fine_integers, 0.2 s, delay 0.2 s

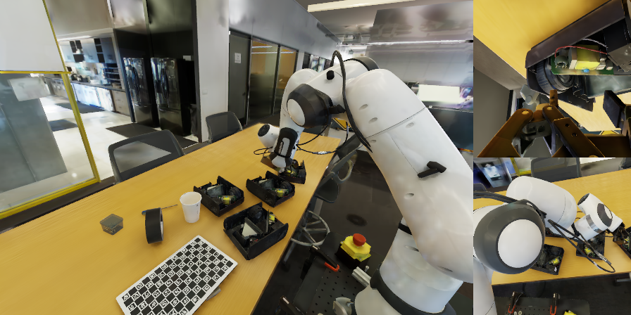R 517 -476 114, -16 -68 -71, 97 -23 0, 49. Camera 117 462 603, 59 -68 -42, -74 -67 4
51740,-47592,11406,19889,15739,-8179,4884

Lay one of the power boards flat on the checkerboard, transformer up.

52731,-48088,10775,19843,15678,-8309,4881
